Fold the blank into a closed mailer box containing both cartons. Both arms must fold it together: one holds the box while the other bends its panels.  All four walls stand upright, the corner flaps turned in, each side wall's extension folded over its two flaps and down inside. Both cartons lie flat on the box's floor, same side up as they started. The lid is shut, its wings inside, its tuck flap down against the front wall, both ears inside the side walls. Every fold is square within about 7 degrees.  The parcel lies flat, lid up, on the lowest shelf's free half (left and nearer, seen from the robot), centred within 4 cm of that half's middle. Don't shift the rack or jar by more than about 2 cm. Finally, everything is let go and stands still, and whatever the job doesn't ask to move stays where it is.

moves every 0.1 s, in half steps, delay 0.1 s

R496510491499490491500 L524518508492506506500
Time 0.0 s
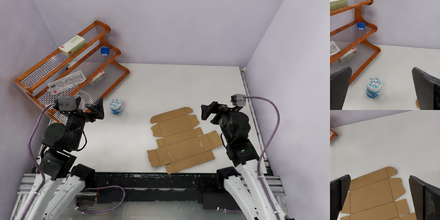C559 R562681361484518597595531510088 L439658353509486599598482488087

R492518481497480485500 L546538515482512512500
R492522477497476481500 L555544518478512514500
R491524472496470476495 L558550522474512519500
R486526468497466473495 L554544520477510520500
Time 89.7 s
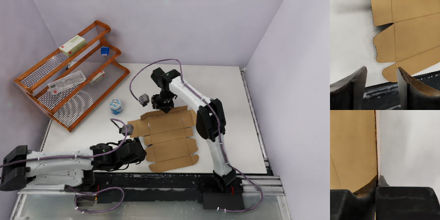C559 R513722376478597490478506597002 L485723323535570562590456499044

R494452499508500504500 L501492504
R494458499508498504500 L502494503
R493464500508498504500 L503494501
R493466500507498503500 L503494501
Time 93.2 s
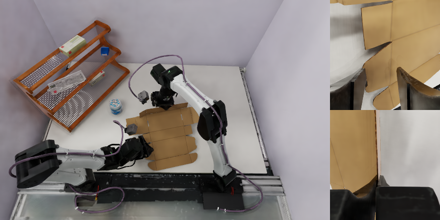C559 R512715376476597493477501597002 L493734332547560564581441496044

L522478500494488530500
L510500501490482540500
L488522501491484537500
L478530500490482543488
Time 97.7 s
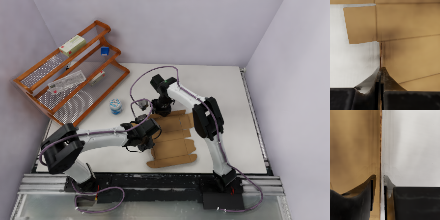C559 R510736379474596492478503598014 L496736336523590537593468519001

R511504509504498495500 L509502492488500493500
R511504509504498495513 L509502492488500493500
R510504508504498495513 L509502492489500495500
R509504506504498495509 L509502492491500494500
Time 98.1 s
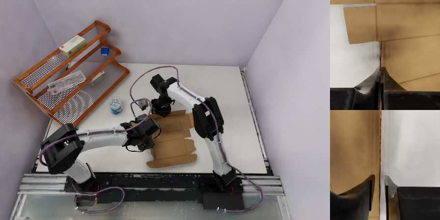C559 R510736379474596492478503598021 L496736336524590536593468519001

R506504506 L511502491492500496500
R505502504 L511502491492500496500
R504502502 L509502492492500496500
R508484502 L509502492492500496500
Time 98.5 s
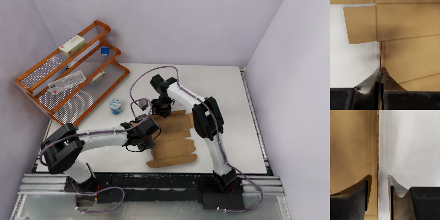C559 R510737380476597493478501598026 L496736336524590536593468519001

R513466501 L511502491492500496500
R517448501 L509502492492500496500
R521430503 L509502492492500496500
R523414509 L509502492492500496500
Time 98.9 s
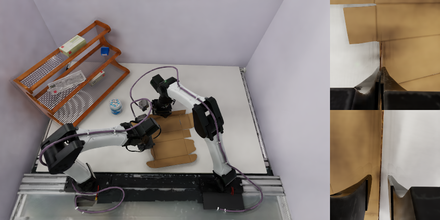C559 R511736379477597492476503597026 L496736336524590536593468519001

R525408509 L509502492492500496500
R521424503 L509502492492500496500
R518440498 L509502492492500496500
R516452492494516502500 L509502492492500496500
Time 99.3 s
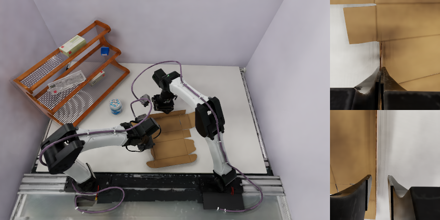C559 R514729381477597492477503597026 L496736336524590536593468519001

R514454493491532501500 L509502492492500496500
R517454496488548503500 L509502492492500496500
R517462493484558501500 L509502492492500496500
R519472490479562502494 L511502491492500496500
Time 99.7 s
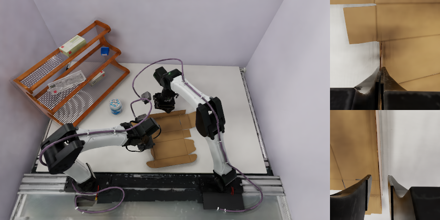C559 R515726381477597492487505599026 L496736336524590536593468519001

R516474487478562503494 L509502492492500496500
R512480485475564502493 L509502492492500496500
R509482484475564502500 L509502492492500496500
R509482484473564503500 L511502491492500496500
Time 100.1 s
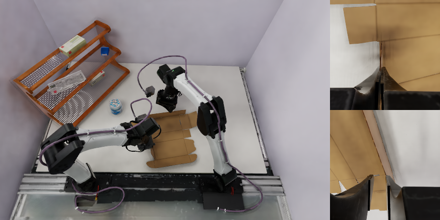C559 R518725381477597491513512598019 L496736336524590536593468519001

R509480484474564505500 L511502491492500496500
R508478487476566504500 L509502492492500496500
R508478487476566504500 L509502492492500496500
R506478487476564504493 L509502492492500496500
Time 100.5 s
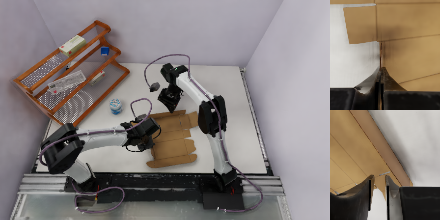C559 R520725380475596489539520590018 L496736336524590536593468519001

R504478485476564504493 L509502492492500496500
R506480484473564503494 L509502492492500496500
R506480484473564503500 L509502492492500496500
R508480483473564503500 L509502492492500496500
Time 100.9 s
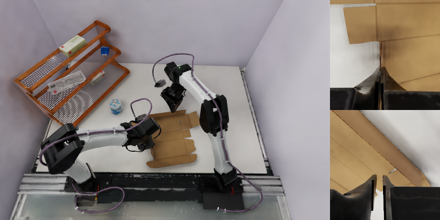C559 R522724380472595489562527574012 L496736336524590536593468519001

R509482482473564503500 L511502491492500496500
R510482479473564503500 L509502492492500496500
R508476483476564504500 L509502492492500496500
R505468489479564504500 L509502492492500496500
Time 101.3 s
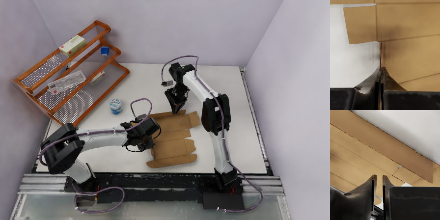C559 R524725378471595485580532551011 L496736336524590536593468519001

R501460494484566506500 L509502492492500496500
R497478478491550508500 L509502492492500496500
R493500457498534508500 L509502492492500496500
R488504457502520511500 L509502492492500496500
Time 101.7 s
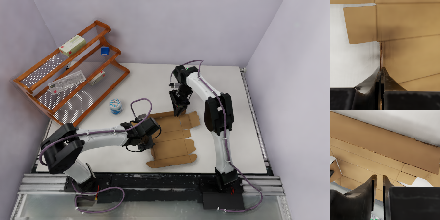C559 R527728374470594482590534526011 L496736336524590536593468519001

R481516482508512512500 L511502491492500496500
R476524507512510511500 L509502492492500496500
R476516511511508509500 L509502492492500496500
R478518510508506509500 L509502492492500496500
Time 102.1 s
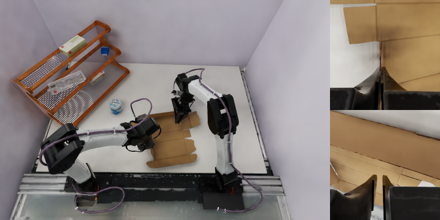C559 R528735369469594483592534521011 L496736336524590536593468519001

R478516510508504509500 L509502492492500496500
R479522504506504508500 L511502491492500496500
R481518501503504508500 L511502491492500496500
R481514501502504506500 L509502492492500496500
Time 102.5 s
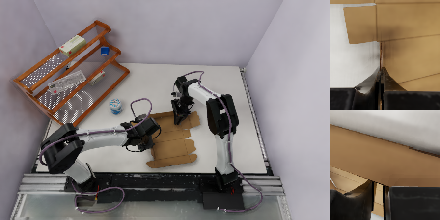C559 R528739370468594486591534521011 L496736336524590536593468519001

R481514501502504506500 L509502492491500494500
R482516498499504506500 L510502493492500496500
R485518496496504505500 L511502491492500496500
R485516496496502505500 L509502492492500496500
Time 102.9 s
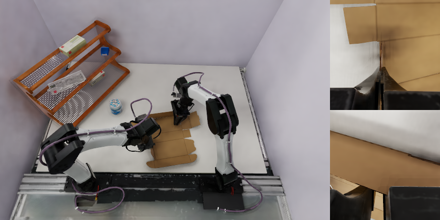C559 R527741371467594488591535522011 L496736336524590536593468519001

R485522496496502505500 L509502492492498496500
R485528496496502505500 L510502493492498496500
R485532496496504505500 L508502494492498496500
R485530496496504505500 L510502493492498496500
R485530496496502505500 L508502494494498494500
R485530496 L508502494494498494500
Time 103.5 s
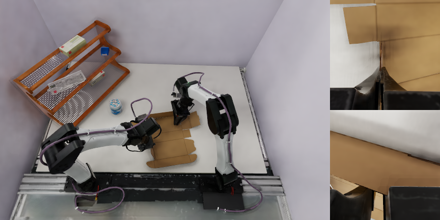C559 R527741371467594488591535522011 L496736336523590536593468519001

R485530496 L508502494494498494500
R485530496 L508502494494498494500
R485530496 L508502494494498494500
R485530496 L508502494494498494500
R485530496 L508502494494498494500
R485530496 L508502494494498494500
R485530496 L508502494494498494500
R485530496 L508502494494498494500
R485530496 L508502494494498494500
R485530496 L508502494494498494500
R491506497505508504500 L508502494494498494500
R496480498512512504500 L508502494494498494500
R493476497521516503500 L508502494494498494500
R492470498526516500500 L508502494494498494500
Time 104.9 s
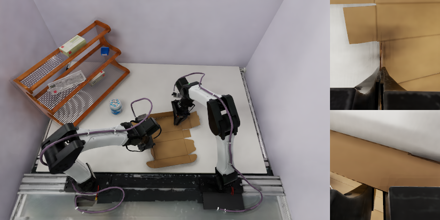C559 R527741370466593491591536521011 L496736336523590536593469519001

R488464501532516498500 L508502494494498494500
R482458509538516499500 L508502494494498494500
R482458519533514502500 L508502494494498494500
R483462525527512504500 L508502494494498494500
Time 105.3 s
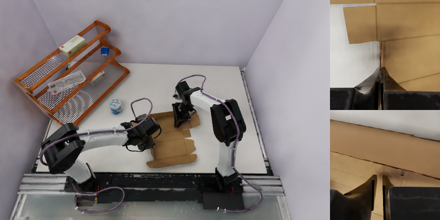C559 R528740367468595502593531521011 L496736336523590536593469519001

R488470525518510505500 L508502494494498494500
R491478516509508503500 L508502494494498494500
R491478508508506504500 L508502494494498494500
R489476509508506504500 L508502494494498494500
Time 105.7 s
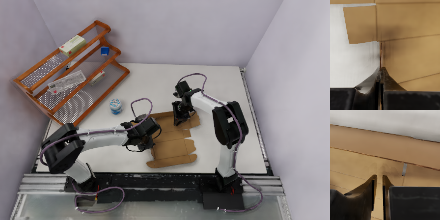C559 R527739369469595509594529520011 L496736336523590536593469519001

R491476508508504504500 L508502494494498494500
R492480506507502503500 L508502494494498494500
R495490503 L508502494494498494500
L508502494494498494500
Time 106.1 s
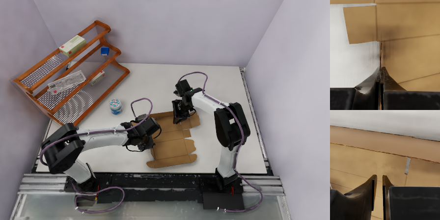C559 R526736370467594513593530519011 L496736336523590536593469519001

R500504500 L508502494494498494500
R502504499 L508502494494498494500
R502504499 L508502494494498494500
R502504499 L508502494494498494500
R502504499 L508502494494498494500
L508502494494498494500
R502504499 L508502494494498494500
L508502494494498494500
L508502494494498494500
R498512494 L508502494494498494500
R495520489497502499500 L508502494494498494500
R493528483 L508502494494498494500
R490528481500504500500 L508502494494498494500
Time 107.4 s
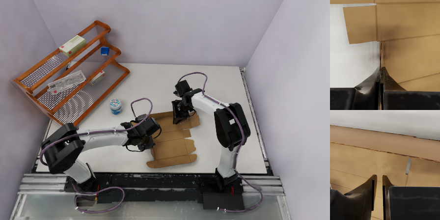C559 R526737369467594513594530519011 L496736336523590536593469519001

R491520489 L508502494494498494500
R493516497 L508502494494498494500
R493510507 L508502494494498494500
R494514506 L508502494494498494500
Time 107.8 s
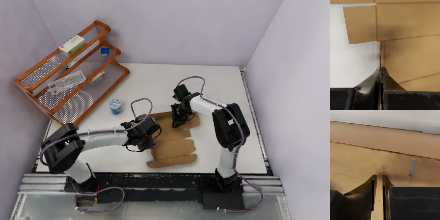C559 R525740367468594512594529518011 L496736336523590536593469519001

R497518502 L508502494494498494500
R497518502 L508502494494498494500
R497524502 L508502494494498494500
R497530502 L508502494494498494500
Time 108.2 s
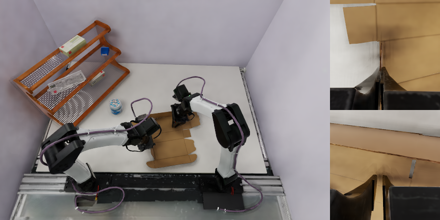C559 R525741367468594513594530518011 L496736336523590536593469519001

R498530501 L508502494494498494500
R497530502 L508502494494498494500
R497530502 L508502494494498494500
R497530502 L508502494494498494500
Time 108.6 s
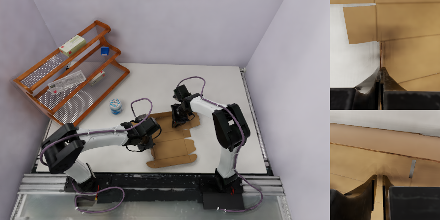C559 R525741367467594514594530518011 L496736336523590536593469519001

R498530501 L508502494494498494500
R497530502 L508502494494498494500
R497530502 L508502494494498494500
R498530501 L508502494494498494500
R498530501 L508502494494498494500
R497530502 L508502494494498494500
R498530501 L508502494494498494500
R498530501 L508502494494498494500
R498530501 L508502494494498494500
R498530501 L508500494494498494500
R497530502 L505490497491498494500
R497530502 L504478499488498493500
R497530502 L503466505486498493500
R498530501 L506454508486498493500
R498528501 L506446513487498492500
R502530499 L508440519489498491500
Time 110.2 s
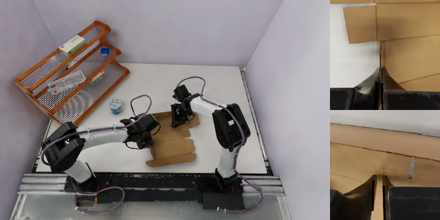C559 R524741367466593514593531518011 L495735336523593530593470521001

R503530498 L507442524491498489500
R503528498 L507444529491498489500
R505528497 L506448534492496488500
R505528497495500496500 L507452536495496489500
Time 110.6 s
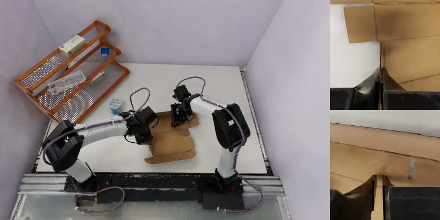C559 R524741368465592515593532518011 L494730338524594523593471522001

R507528496497500495500 L508456538499496488500
R506528494497500495500 L510462534503494491500
R507528493496500493500 L512464536505494489500
R507528493496500493500 L511464538507494488500
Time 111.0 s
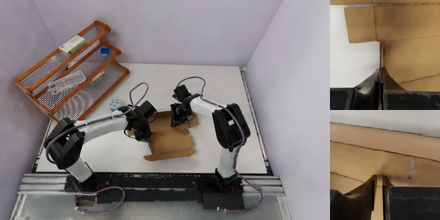C559 R523741368465592515593533517011 L493729340524595517593472523001

R507528493496498493500 L510464544507492488500
R507528493496498493500 L509464547507492488500
R509528492496498493500 L511466546508492490500
R509528492496498493500 L512468543511492491500
